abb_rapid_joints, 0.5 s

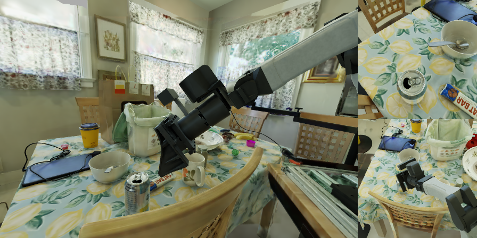R joints 4 113 78 -6 1 1, 512 32 168, 75 4 -66, 5 -100 0, 74. Camera 444 349 356, 14 -97 -21, -99 -16 7
MoveAbsJ [3.7,112.8,77.9,-6.1,0.5,0.8], vmax, fine, tool0;
g_MoveTo 73.7;

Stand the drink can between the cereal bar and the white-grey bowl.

MoveAbsJ [3.8,116.8,78.4,-2.7,-0.1,0.4], vmax, fine, tool0;
